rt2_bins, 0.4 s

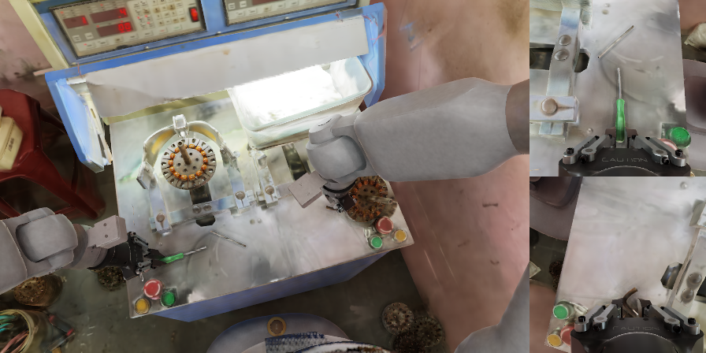R 367 -155 50, 2 -16 -99, 90 43 -5, 21. L 296 242 13, 2 -40 -92, -98 -18 6, 13. Camera 120 35 845, 39 -5 -92, -12 -99 0

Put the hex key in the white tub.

0 128 129 136 133 130 125 255 129 128 129 128 128 128 192
